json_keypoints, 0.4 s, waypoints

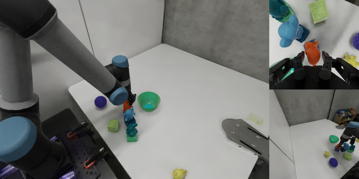R 459 65 115, 0 -2 -100, -34 94 -2, 51. Camera 162 -397 728, 45 57 -68, 75 -65 -5
{"arm": {"points": [459.0, 68.0, 235.0, 470.9, 32.0, 115.8, 446.7, 98.4, 114.3]}}

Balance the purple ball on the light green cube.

{"arm": {"points": [458.8, 70.5, 248.9, 472.4, 29.4, 129.7, 444.8, 106.1, 128.1]}}
